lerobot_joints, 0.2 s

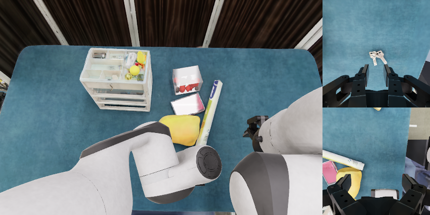R joints 1 -41 -1 -154 -1 113 45, 327 -253 317, 0 0 -100, -100 0 0, 85. L joints -9 14 -38 -141 30 135 -26, 300 -38 75, 0 30 -95, -100 2 0, 27. Camera 247 -34 858, 35 0 -94, 0 -100 0
{"right_j1.pos": 0.6, "right_j2.pos": -40.9, "right_j3.pos": -1.0, "right_j4.pos": -154.0, "right_j5.pos": -1.0, "right_j6.pos": 112.7, "right_j7.pos": 45.0, "right_grip.pos": 100, "left_j1.pos": -9.0, "left_j2.pos": 14.3, "left_j3.pos": -37.8, "left_j4.pos": -141.4, "left_j5.pos": 29.9, "left_j6.pos": 135.4, "left_j7.pos": -25.7, "left_grip.pos": 31}

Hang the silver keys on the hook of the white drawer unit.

{"right_j1.pos": 0.6, "right_j2.pos": -40.9, "right_j3.pos": -1.0, "right_j4.pos": -154.0, "right_j5.pos": -1.0, "right_j6.pos": 112.7, "right_j7.pos": 45.0, "right_grip.pos": 100, "left_j1.pos": -9.8, "left_j2.pos": 16.1, "left_j3.pos": -36.9, "left_j4.pos": -140.3, "left_j5.pos": 31.4, "left_j6.pos": 135.3, "left_j7.pos": -27.5, "left_grip.pos": 31}
